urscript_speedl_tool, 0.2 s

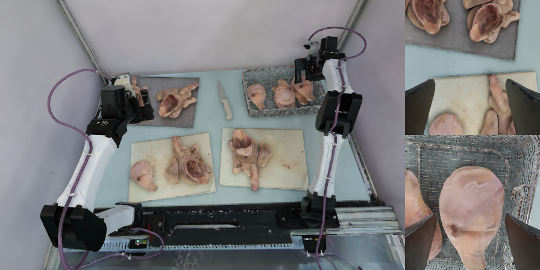R 414 841 800, -9 78 61, 99 0 15, 83. L -267 684 535, 2 55 84, 99 -11 5, 83. Camera 931, -5 85 53, 100 6 0

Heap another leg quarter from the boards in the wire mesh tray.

speedl(in_tool([0.005, 0.004, 0.003, -0.01, 0.01, 0.00]), a=5) # right
rq_move(0) # right
speedl(in_tool([0.006, -0.108, 0.064, 0.21, -0.06, 0.05]), a=5) # left
rq_move(0) # left
